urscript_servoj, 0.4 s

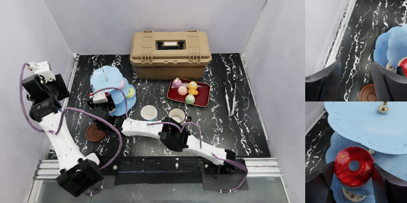R joints 76 153 133 14 62 5, 315 289 155, 97 22 -5, 22 -98 2, 59. L joints 34 60 67 -38 14 8, 277 443 286, 84 27 -48, 31 -95 1, 49. Camera -184 20 947, 51 2 -86, -1 -100 -3
servoj([1.3261, 2.6738, 2.3126, 0.2399, 1.0852, 0.0813]) # right
rq_move(89) # right
servoj([0.5980, 1.0422, 1.1653, -0.6558, 0.2487, 0.1374]) # left
rq_move(117) # left

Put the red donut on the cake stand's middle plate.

servoj([1.3253, 2.6783, 2.3184, 0.2398, 1.0882, 0.0793]) # right
rq_move(108) # right
rq_move(114) # left
